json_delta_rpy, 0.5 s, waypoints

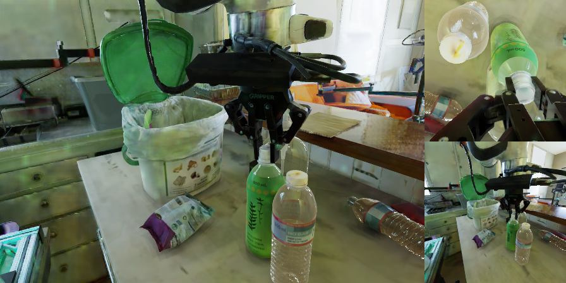R 529 -167 199, 15 9 -99, -50 86 0, 26. Camera 286 -507 368, 37 87 -34, 91 -41 -4

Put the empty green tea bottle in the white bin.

{"arm": {"position": {"x": -47.8, "y": 67.6, "z": 154.2}, "rotation": {"roll": 3.3, "pitch": -3.6, "yaw": -4.7}, "grip": 0.00}}
